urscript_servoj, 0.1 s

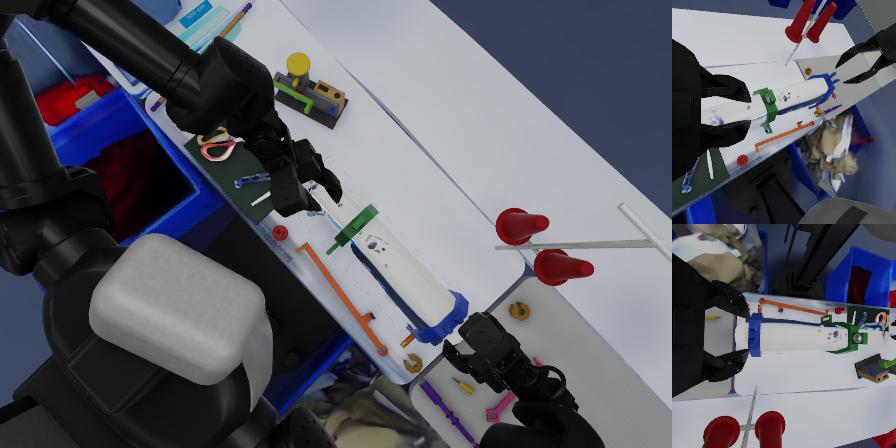R joints -18 -110 24 -126 -37 20 62, 328 -364 271, 1 26 -96, 100 -3 0, 61. L joints 41 140 39 -135 64 15 -20, 319 7 279, 0 -55 -83, -89 38 -25, 33. Camera 263 -78 1104, 5 5 -100, 71 -70 0
servoj([-0.3091, -1.9206, 0.4185, -2.1934, -0.6487, 0.3503, 1.0811]) # right
rq_move(87) # right
servoj([0.7141, 2.4389, 0.6858, -2.3565, 1.1247, 0.2544, -0.3510]) # left
rq_move(164) # left

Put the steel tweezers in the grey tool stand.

servoj([-0.3440, -1.9511, 0.4256, -2.1825, -0.6719, 0.3298, 1.1093]) # right
rq_move(84) # right
servoj([0.6612, 2.2787, 0.5305, -2.4422, 0.7765, 0.1418, -0.4044]) # left
rq_move(169) # left
